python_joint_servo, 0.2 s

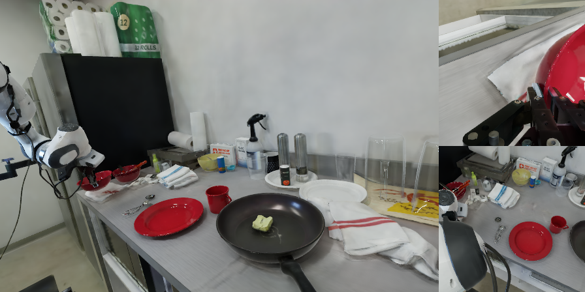R joints 49 25 4 -119 33 170 36, 436 546 97, 19 46 -87, 20 85 49, 6. Camera 199 -615 426, 67 71 -22, 70 -70 -14
arm.servo_j([0.848, 0.440, 0.078, -2.070, 0.572, 2.974, 0.626])
arm.gripper.move(0.006)

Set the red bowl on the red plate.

arm.servo_j([0.842, 0.413, 0.077, -2.088, 0.568, 2.955, 0.627])
arm.gripper.move(0.000)
